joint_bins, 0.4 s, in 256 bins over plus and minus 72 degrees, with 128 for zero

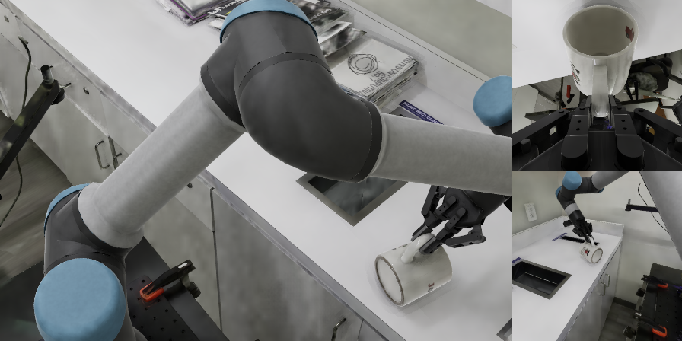R joints -208 -46 69 -68 -99 -9, 535 -181 137, -68 18 -71, -26 -97 0, 17. Camera -92 -488 1020, 42 52 -74, 77 -63 0

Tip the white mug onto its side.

128 128 127 129 128 128 1
